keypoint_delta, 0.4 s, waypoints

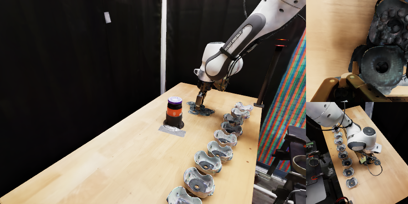R 266 413 756, -6 99 8, -51 4 -86, 68. Camera 442, 0 46 89, 100 0 0

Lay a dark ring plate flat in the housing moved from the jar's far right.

R503500498496500498501500505
